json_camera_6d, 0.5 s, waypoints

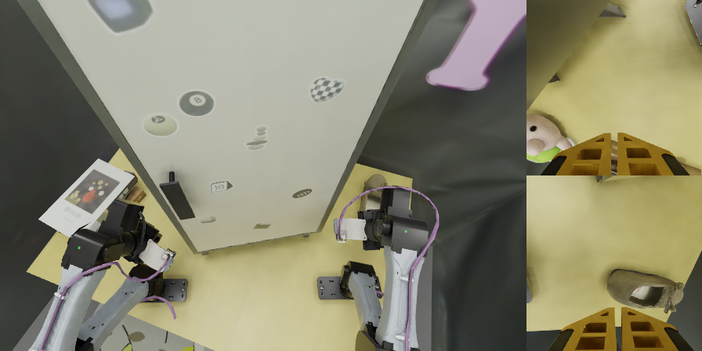R 278 151 811, -7 15 99, -2 -99 15, 0. L -302 183 801, 16 17 97, -51 86 -6, 0. Camera 985, 1 -52 -85
{"right": {"position": [0.278, 0.151, 0.811], "rotation": [-0.997, 0.008, -0.077, -0.019, -0.988, 0.150], "gripper": 0.000}, "left": {"position": [-0.302, 0.183, 0.801], "rotation": [0.843, 0.488, -0.226, -0.512, 0.856, -0.064], "gripper": 0.000}}

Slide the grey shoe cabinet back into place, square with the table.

{"right": {"position": [0.196, 0.198, 0.794], "rotation": [-0.748, 0.569, -0.340, -0.614, -0.789, 0.030], "gripper": 0.000}, "left": {"position": [-0.251, 0.237, 0.773], "rotation": [0.649, 0.632, -0.423, -0.693, 0.721, 0.013], "gripper": 0.000}}
